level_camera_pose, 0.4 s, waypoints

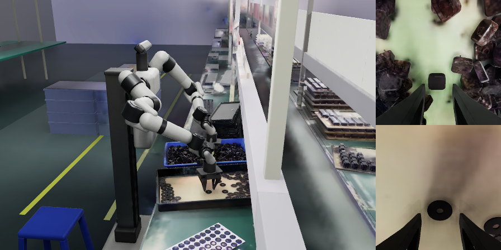R 95 803 1373, 0 100 0, 95 0 33, 42. L 126 805 1717, 0 100 0, -99 0 14, 31. Camera 824, 0 34 94, 100 0 0
R524701593500600500595500533042 L531701679500600500401500514031

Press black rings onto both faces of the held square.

R523702594499600500594501534041 L532702679500600500401500514031
